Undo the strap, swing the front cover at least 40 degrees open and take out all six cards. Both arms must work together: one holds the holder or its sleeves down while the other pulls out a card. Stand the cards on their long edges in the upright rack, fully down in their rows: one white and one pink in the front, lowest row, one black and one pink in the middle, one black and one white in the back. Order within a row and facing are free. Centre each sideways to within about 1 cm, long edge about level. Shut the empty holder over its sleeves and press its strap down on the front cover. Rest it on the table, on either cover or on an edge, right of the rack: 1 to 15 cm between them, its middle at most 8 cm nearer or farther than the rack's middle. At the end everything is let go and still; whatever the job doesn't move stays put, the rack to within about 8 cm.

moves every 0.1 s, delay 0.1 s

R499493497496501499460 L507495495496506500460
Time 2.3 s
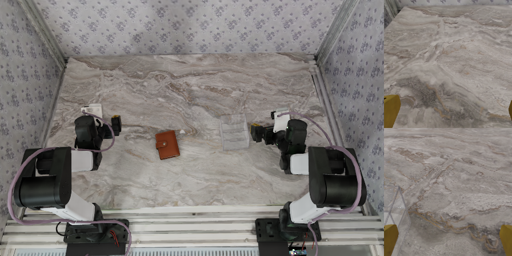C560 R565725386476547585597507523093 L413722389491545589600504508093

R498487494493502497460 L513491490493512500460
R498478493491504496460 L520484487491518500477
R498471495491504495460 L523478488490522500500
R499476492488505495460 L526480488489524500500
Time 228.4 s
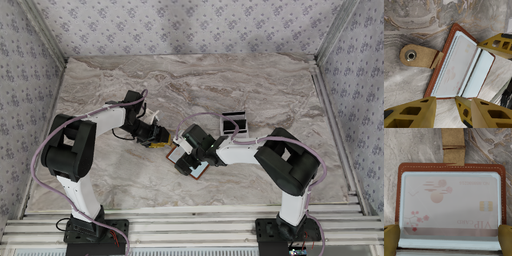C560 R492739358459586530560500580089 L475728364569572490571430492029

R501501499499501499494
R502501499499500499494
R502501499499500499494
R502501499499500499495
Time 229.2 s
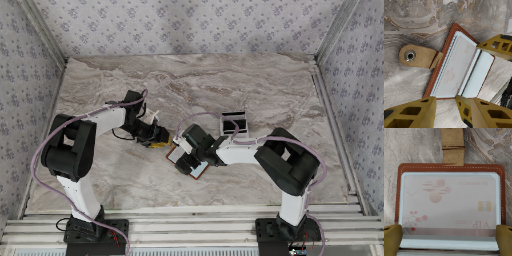C560 R492739358459586530560500580084 L475728364569572490571430492029

hold
hold
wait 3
R501499499 L503502502
R502496499500500500500 L505504503
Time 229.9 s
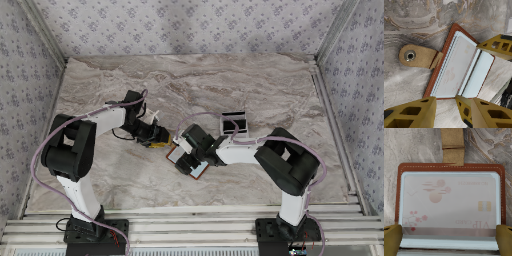C560 R492739358459586530560500580084 L475728364569572490571430492029

R502494498501500501500 L507506504500501500500
R503493497502500503500 L509507505
R504492497503500503500 L509505507
R505491496504500504500 L511502508
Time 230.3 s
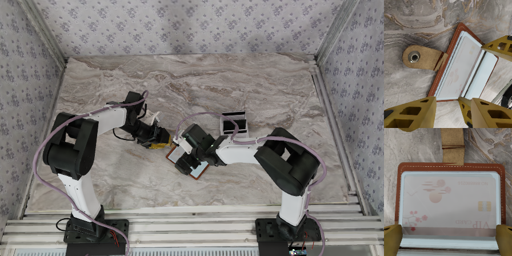C560 R492739358459586530560500580084 L475731364569572489572431494029

R506490496504500505500 L512502509502502499500
R505489497504500506500 L512501509503502499500
R503489498504500505500 L511499509503502499500
R500489499504500505500 L509497507503502499500
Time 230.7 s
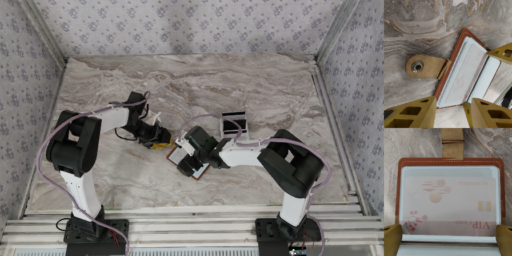C560 R494739357458586531560500580084 L476732364568572488572431494029

R499489500504500504500 L509497506503502499500
R499489501504500504500 L508497506503502499500
R500489501504500504500 L508498505502502499500
R500489501503500504500 L506498505
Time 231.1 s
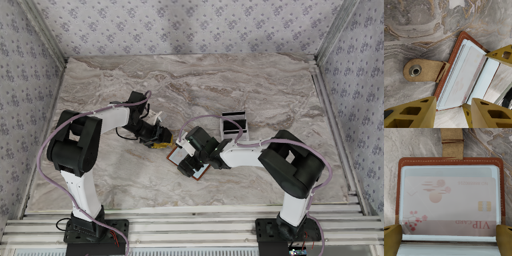C560 R494739356458585531560500580084 L477732365569572488572430493029

R498490502503500504500 L504498503
R496491504503500504500 L502499501
R495493504503500503500
R496495503502500502500
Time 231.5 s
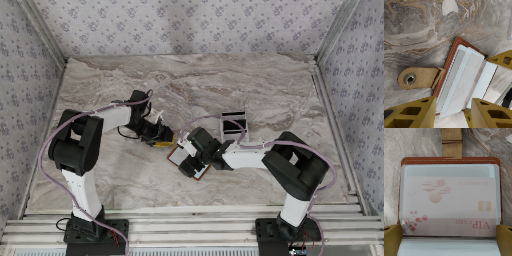C560 R495738356457584532560500580084 L478732366569572488571430491029

R497496503
R498497502
R498498501
R498498501
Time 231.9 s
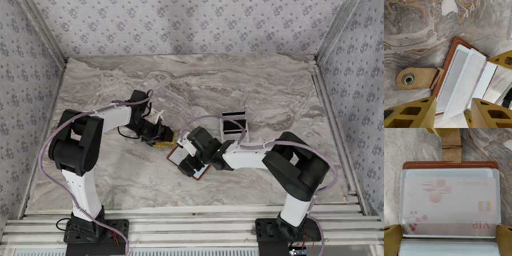C560 R494737356456583533560500580084 L478732366569572488571430491029

R499498501
hold
R499498501
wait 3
L499500492500498500500
L499501485500497500500
L501504482
L503502484
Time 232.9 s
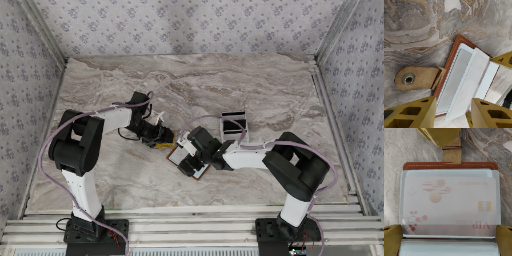C560 R494737356455583533560500580084 L478733365569572489571430492029

L506499493503498499500
L506499495504498499500
L508498493503498499500
L511497491503499500500
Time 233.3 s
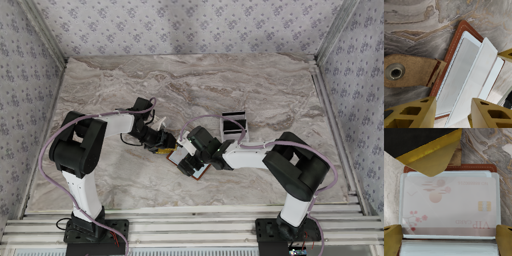C560 R494737357455583534560500580084 L481736361569571488571430494029

L513495491503499500500
L513494491503498500500
L505499494503497500500
L503503494503498500500
